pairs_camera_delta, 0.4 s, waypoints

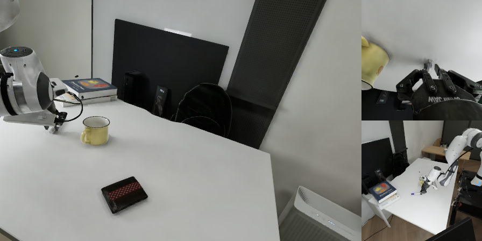R -511 25 766, -24 60 76, -97 -11 -22, 33. Camera 478, 20 -88 -43

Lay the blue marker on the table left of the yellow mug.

position x=+7 y=-26 z=-18 grip=+44
